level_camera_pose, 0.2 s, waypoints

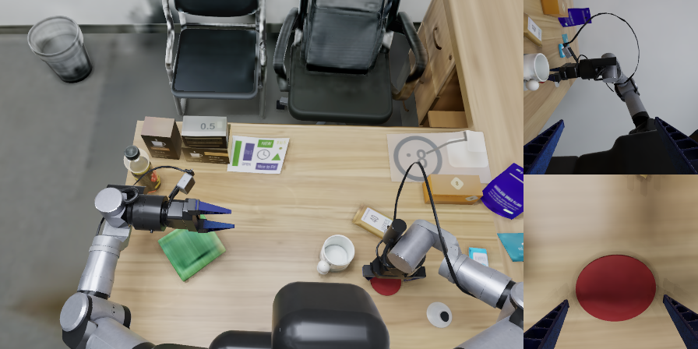R 351 1277 274, 0 100 1, 100 0 -3, 103. L -91 996 359, 100 0 -3, 0 -100 0, 103. Camera 1301, -1 90 43, 100 1 0
R588819318500600501600500497103 L477749340600500497500400500103

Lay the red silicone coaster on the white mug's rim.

R588822318500600500600500497103
